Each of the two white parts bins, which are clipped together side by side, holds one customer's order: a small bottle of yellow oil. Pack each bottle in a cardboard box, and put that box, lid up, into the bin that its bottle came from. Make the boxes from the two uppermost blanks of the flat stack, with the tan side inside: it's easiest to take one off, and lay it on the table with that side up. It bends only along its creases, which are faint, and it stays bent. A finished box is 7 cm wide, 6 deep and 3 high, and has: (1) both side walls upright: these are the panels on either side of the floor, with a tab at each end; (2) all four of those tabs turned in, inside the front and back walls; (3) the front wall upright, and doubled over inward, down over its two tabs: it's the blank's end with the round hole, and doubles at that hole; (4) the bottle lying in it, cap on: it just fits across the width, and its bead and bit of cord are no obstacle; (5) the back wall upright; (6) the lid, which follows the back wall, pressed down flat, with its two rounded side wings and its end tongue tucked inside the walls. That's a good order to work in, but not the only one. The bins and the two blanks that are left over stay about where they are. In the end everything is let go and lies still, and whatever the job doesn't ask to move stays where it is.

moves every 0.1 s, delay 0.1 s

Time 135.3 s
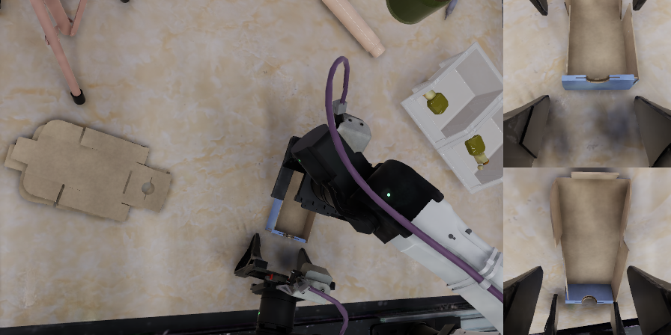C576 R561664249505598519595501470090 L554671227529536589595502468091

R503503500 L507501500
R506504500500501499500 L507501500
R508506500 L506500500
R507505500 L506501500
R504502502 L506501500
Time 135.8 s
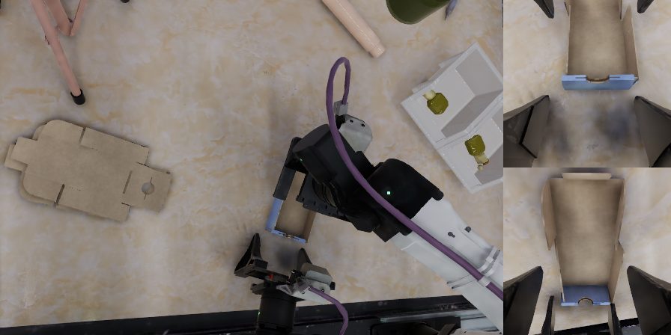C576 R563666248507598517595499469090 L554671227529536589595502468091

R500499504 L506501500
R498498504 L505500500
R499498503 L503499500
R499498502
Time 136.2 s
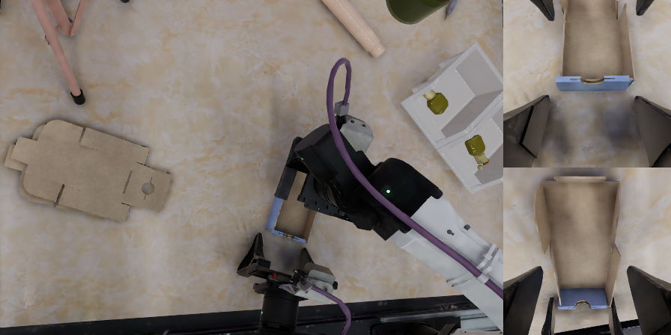C576 R563666249506598517595499469090 L555671227529536589595502468091

R500497502
R500497502
R500496501
R500496501
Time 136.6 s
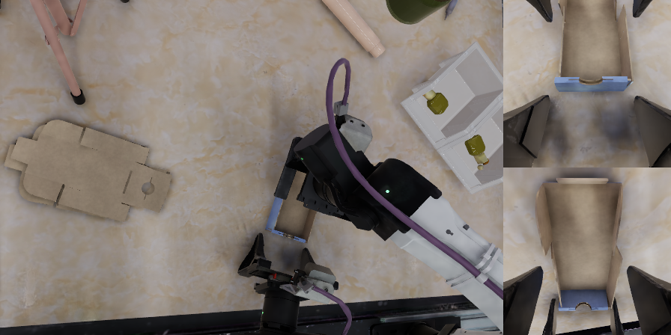C576 R563667249506598517595499469090 L555671227529536589595501468091

R500497501
R500497501
R500497501
R500497501
R500497501
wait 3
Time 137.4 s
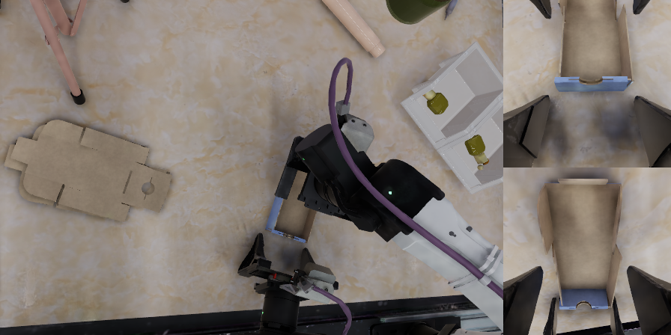C576 R563666249506598518595500469090 L555671227529536589595501468091

R500502500 L501500504
R500505500 L502500507
R500508500 L504500512
R500510500 L505499514
R500512499 L505498515
R500510500 L506498511
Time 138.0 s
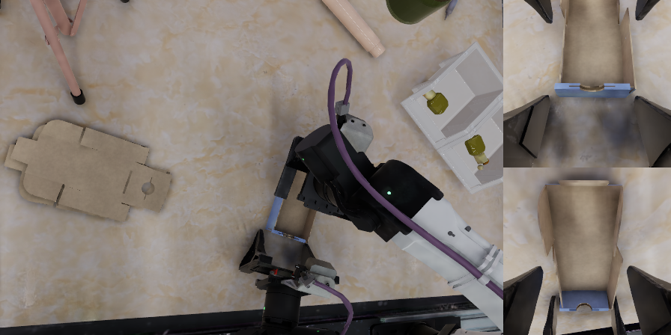C576 R563667249506598519595500469090 L556672229527536589596502470091

R500509500 L507498509500504499500
R500508500 L508499509500504499500
R501508499 L508499510500504499500
R501508498 L508498510500504499500
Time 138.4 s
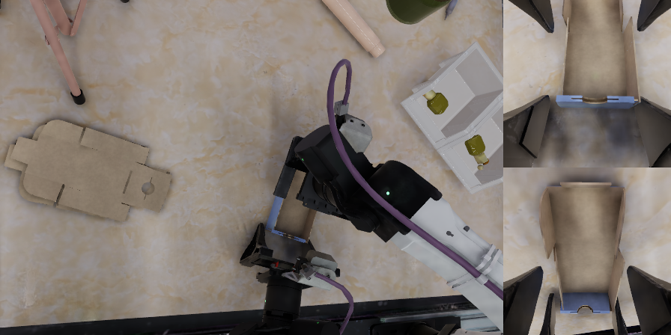C576 R563667249505598519595501469090 L556672232527535590596502471091

R501508498 L508498507500504499500
R501507498 L507498505500504499500
R501506499 L506498503500503499500
R501505499 L505498503500503499500
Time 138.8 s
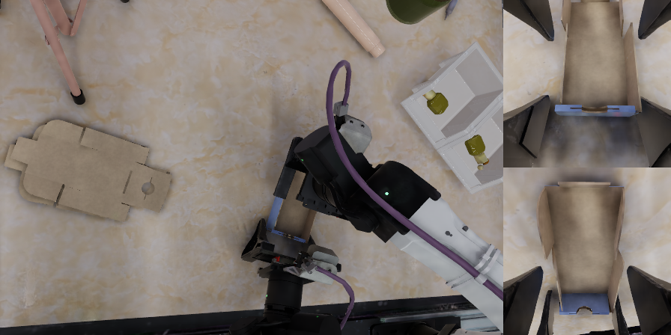C576 R563668249505598519595501469090 L557672233527535590595502470091

R500505499 L505497503500503499500
R500504499 L505498502500503499500
R500504499 L504498502
R500503499 L503499501
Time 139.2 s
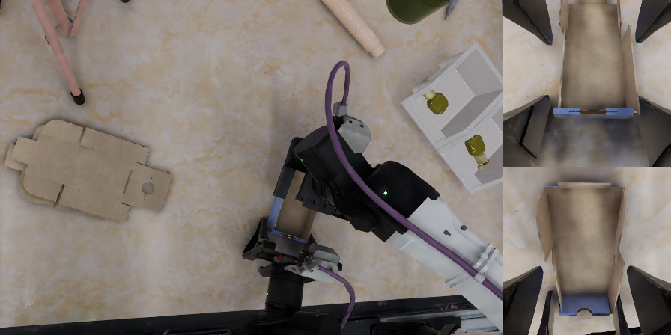C576 R563669249506598519595501469090 L557672234528535589595501469091

hold
hold
hold
hold
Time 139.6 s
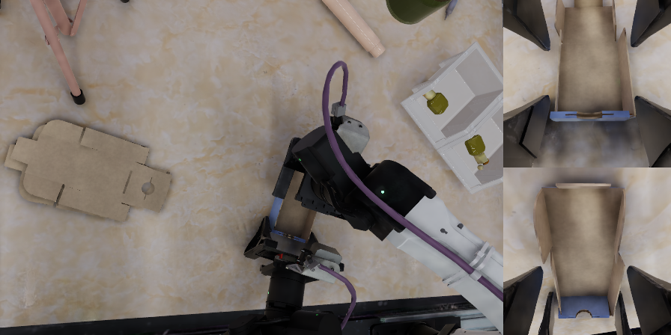C576 R563669249506598518595500469090 L558671234530535589595501467091

hold
L499501500499500501487
L499501500499500501487
L499501500500500501491
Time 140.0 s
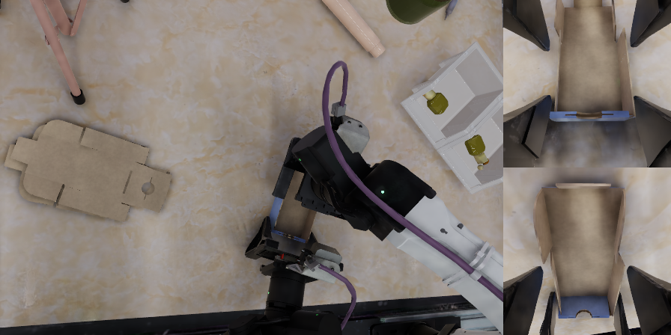C576 R563669249506598518595500469090 L558671234530535589595501467083

hold
hold
hold
R500500500500500500489 L499500499500500501486
R500499500500500500489 L499500499500500501486
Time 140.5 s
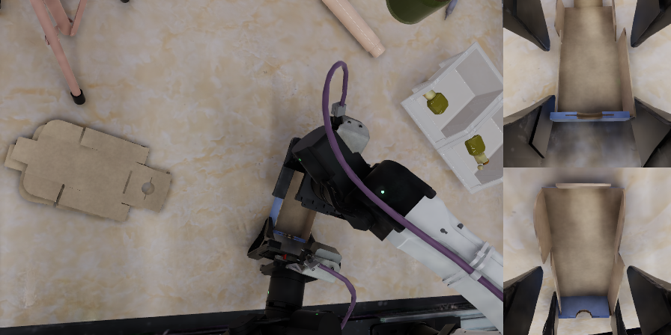C576 R563669249506598518595500469089 L558671234530535589595501467077

R500499500500500500492 L499500499500500500490
L499500499500500500494
L499500499500500500494
L499500499500500500494
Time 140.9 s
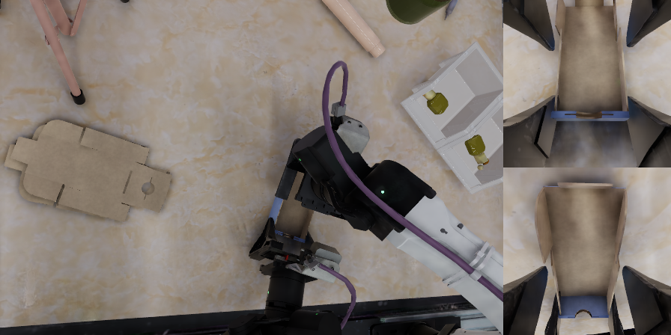C576 R563669249506598518595500469080 L558671234530535589595501467071

R500500500500500500486 L499500500500499500504
R500500500500500500486
R500500500500500500490
hold
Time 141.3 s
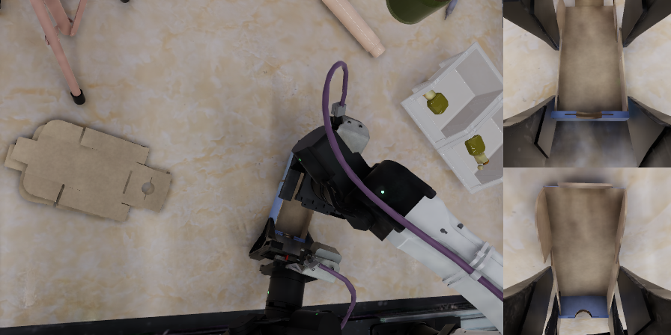C576 R563669249506598518595500469067 L558671234530535589595501467071

hold
hold
R500500500500500500486
R500500500500500500486
R500500500500500500490
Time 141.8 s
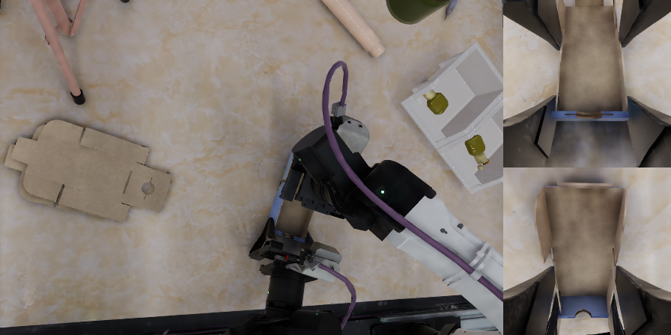C576 R563669249506598518595500469058 L558671234530535589595501468071

hold
hold
hold
R500500500500500500486
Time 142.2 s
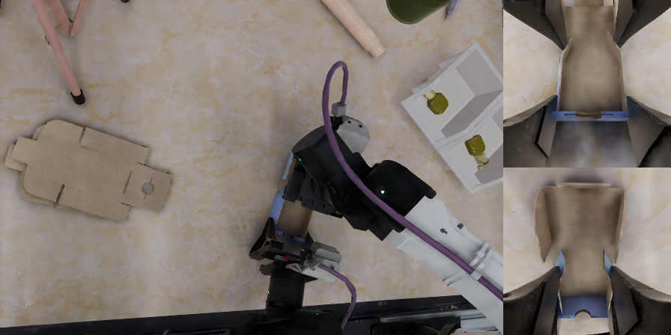C576 R563669249506598518595500469054 L558671234530535589595501468071

R500500500500500500486
R500500500500500500490
hold
hold
